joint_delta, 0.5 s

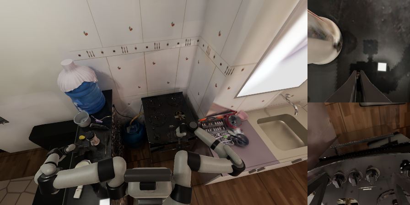R joints -16 82 -14 -141 -21 -47 -87, 312 -204 174, 1 -5 -100, 6 100 -5, 89. L joints -55 98 -81 -79 23 -36 -50, 268 488 156, 21 -38 -90, -97 -22 -13, 5. Camera -104 -34 1159, 63 1 -77, -2 -100 -3

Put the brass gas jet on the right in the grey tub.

R500496498496500505496500 L441558521477512540434495
